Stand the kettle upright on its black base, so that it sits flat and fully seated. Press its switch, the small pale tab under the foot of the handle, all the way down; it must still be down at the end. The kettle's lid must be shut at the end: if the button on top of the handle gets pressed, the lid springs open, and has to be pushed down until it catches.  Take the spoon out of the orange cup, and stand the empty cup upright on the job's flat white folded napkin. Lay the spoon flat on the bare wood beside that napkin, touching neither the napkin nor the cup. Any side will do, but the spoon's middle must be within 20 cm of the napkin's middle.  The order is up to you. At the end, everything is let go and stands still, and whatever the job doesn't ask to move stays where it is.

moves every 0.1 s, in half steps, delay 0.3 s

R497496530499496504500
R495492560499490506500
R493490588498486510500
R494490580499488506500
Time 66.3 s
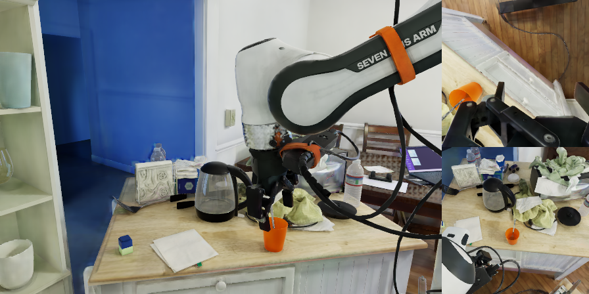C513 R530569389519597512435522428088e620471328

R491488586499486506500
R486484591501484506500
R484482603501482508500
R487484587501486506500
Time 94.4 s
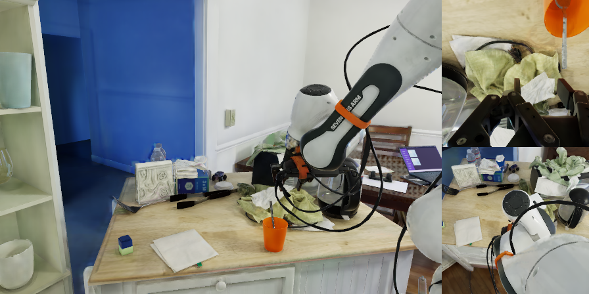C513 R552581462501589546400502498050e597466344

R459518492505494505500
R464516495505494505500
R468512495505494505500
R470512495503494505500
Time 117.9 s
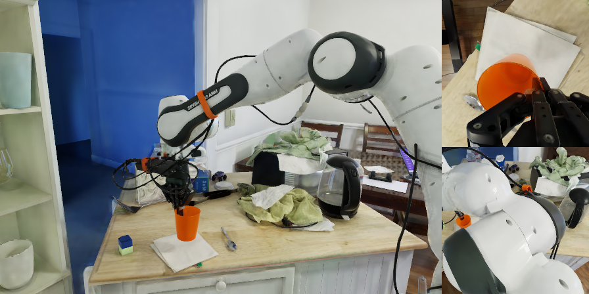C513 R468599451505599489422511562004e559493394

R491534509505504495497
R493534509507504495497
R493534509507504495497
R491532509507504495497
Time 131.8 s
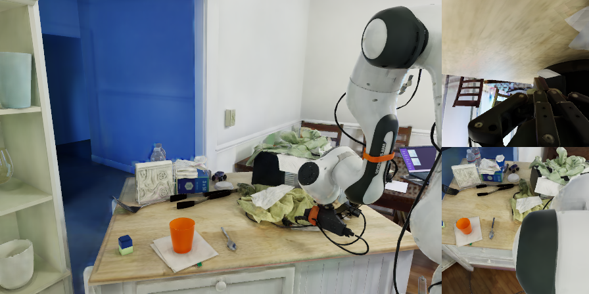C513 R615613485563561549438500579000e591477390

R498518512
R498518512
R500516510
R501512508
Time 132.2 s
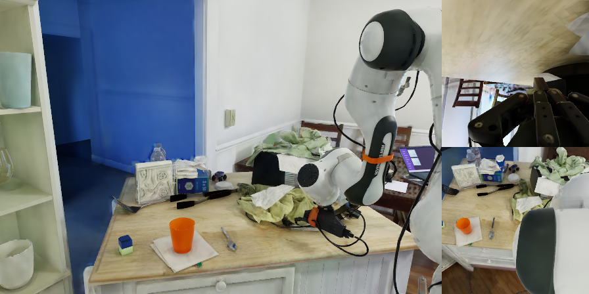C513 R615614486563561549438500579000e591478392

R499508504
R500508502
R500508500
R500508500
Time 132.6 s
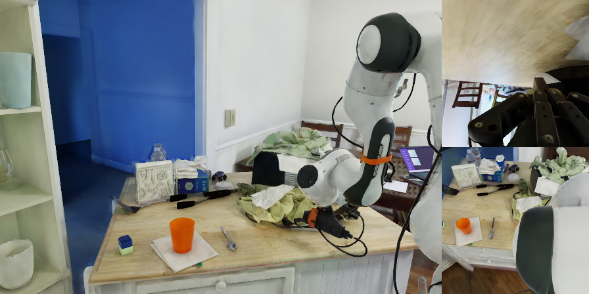C513 R615615487563560549438500579000e590479393

R500508500
R500508500
R500508500
R500508500
R500508500
R500508500
R495496491
R488486484
R477476466
R463466450
R452452432498500500514
R448436417
R454414418496502501530
R463396422493502503520
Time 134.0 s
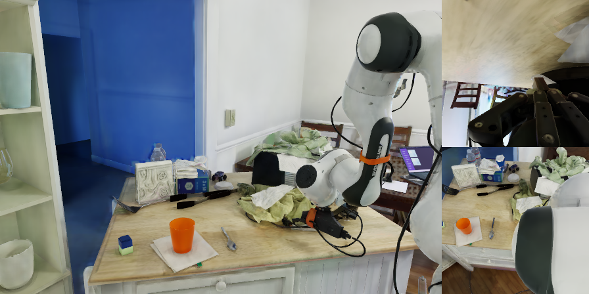C513 R613616486562561550438499578001e590478392

R472384429489502504540
R476380432487502506538
R474384429487500508540
R470388429486498510540
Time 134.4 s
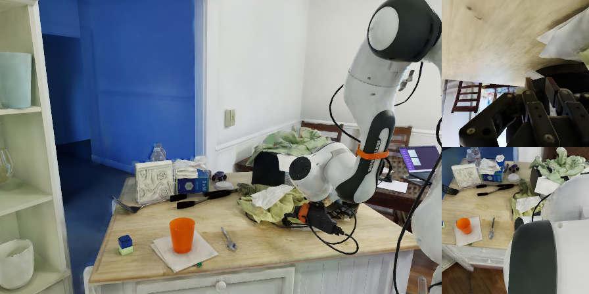C513 R604609480559564549438498578027e591474383

R480420434489498506537
R489448442490498502527
R498474449492498499517
R501490454492500499508
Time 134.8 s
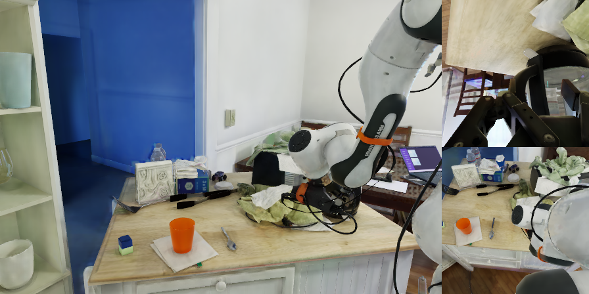C513 R600592477556569546439497579071e596468369

R500494458492500499500
R500492462492500499500
R501488468
R503486478
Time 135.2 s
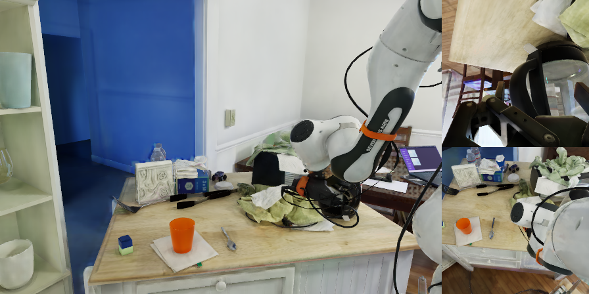C513 R599591474555571545438498579088e598467363

R504486486
R505492495
hold
R501502504
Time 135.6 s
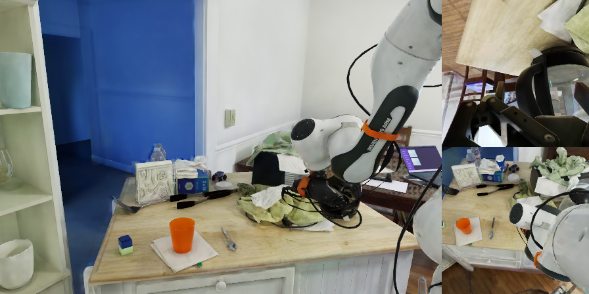C513 R599589470555572544438500578088e599466360

R499504506
R499504506
R499504506
R499504506
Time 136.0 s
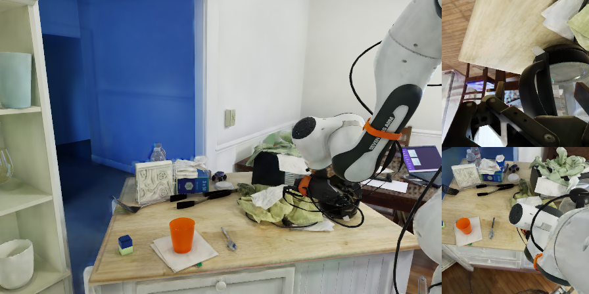C513 R600589469555571543438500578088e599466359

R499504506
R499504506
R499504506
R499504506
R499502506
R499500506
R499500506
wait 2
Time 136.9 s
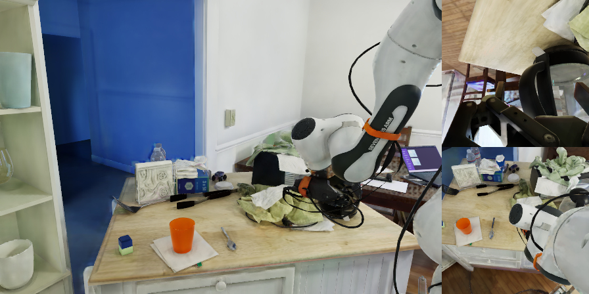C513 R600589470555571543438501578088e599466359

hold
hold
hold
hold
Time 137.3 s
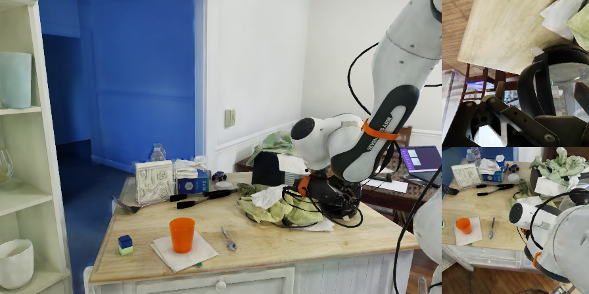C513 R600589470555571543438500578088e599466360

hold
hold
hold
hold
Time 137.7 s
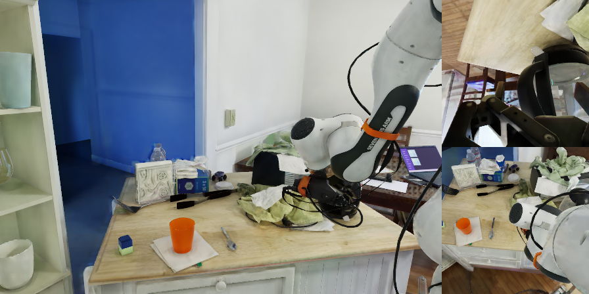C513 R600589470555571543438500578088e599466360

hold
hold
hold
hold
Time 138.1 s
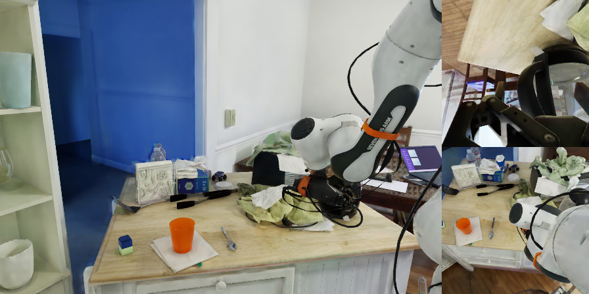C513 R600589470555571543438500579088e599466360

hold
hold
hold
hold
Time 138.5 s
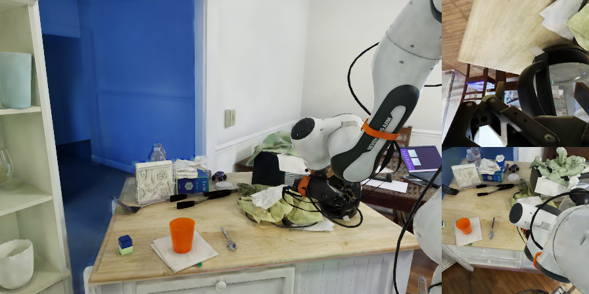C513 R600589470555571543438500579088e599466360

done
